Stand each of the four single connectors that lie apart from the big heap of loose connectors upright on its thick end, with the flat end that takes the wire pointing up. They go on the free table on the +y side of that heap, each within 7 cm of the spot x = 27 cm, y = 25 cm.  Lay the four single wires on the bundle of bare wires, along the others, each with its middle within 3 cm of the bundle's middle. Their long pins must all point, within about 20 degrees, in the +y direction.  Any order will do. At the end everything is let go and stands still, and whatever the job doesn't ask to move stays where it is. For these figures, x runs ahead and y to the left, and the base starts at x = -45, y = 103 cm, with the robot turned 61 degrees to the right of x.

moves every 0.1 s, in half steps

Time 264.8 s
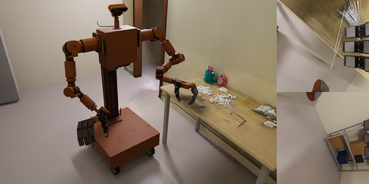C528 R434746536546580461570493571114e370704632 L593735642467591475588539526069e583686751 E500534

L498514499
L497508500
L500502500
L500498500
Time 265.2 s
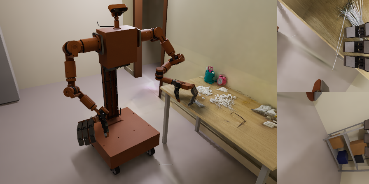C528 R434746536546580461570493571114e370704632 L593736642467591475588539526069e583687751 E500534

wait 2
L496502502
L490504503
L484504506
L481500506
L480500508
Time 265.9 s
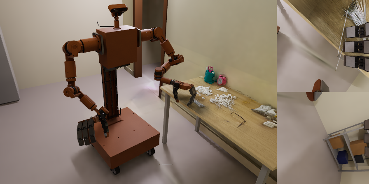C528 R434746536546580461570493571114e370704632 L590737643467591475588539526069e581688751 E500534

L480500508
L480498508
L483498507
L489484505
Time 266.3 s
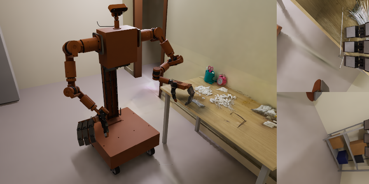C528 R434746536546580461570493571114e370704632 L586736645467591475588539526069e580689752 E500534

L494468501
L498470499
L500478500
L502488501
